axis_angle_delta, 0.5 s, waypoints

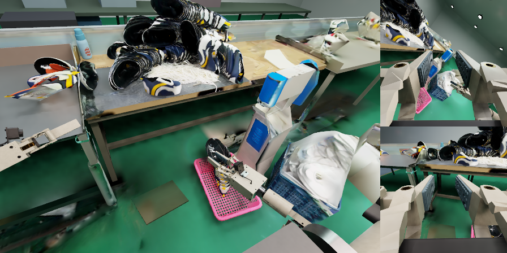R 467 -324 102, 95 28 -15, 29 -96 0, 31. L 573 74 296, 41 -91 2, -69 -30 66, 34. Base. Head -26 45. Camera 164 -25 631, 63 -37 -69, -43 -90 9

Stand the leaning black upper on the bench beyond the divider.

right position: 0.0 0.0 0.0; gripper: 3.0
left position: 0.0 0.0 0.0; rotation: 0.44 0.70 0.56 0.1; gripper: 3.4
base: 1.9 1.6 0.2
